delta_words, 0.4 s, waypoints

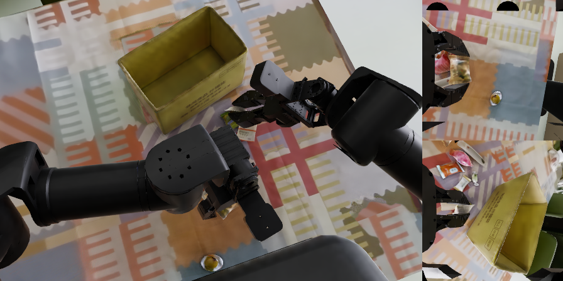R 61 761 295, -58 79 20, 32 0 95, 24. L 37 761 83, 4 100 -8, -87 0 -49, 73. Camera 793, 0 96 28, 100 0 0

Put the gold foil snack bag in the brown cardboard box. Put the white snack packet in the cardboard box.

R right 0 close 7 L up 7 tipaway 0 close 2
